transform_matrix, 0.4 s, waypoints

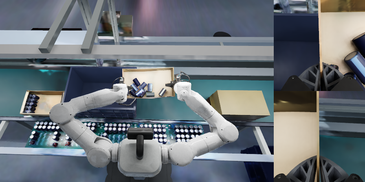R 505 -242 472, 75 4 -66, 6 -100 1, 3. L 474 128 468, 69 4 -72, 5 -100 -1, 3. Camera -155 -3 1369, 55 3 -84, 3 -100 -2
right matrix: 0.658 0.057 0.751 0.505 0.046 -0.998 0.036 -0.242 0.752 0.011 -0.659 0.472; gripper: 0.003
left matrix: 0.723 0.051 0.689 0.474 0.027 -0.999 0.045 0.128 0.690 -0.014 -0.724 0.468; gripper: 0.003

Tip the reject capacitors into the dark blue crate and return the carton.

right matrix: 0.648 0.087 0.757 0.514 0.063 -0.996 0.060 -0.220 0.759 0.009 -0.651 0.477; gripper: 0.000
left matrix: 0.714 0.069 0.696 0.470 0.043 -0.998 0.056 0.145 0.698 -0.010 -0.716 0.472; gripper: 0.000
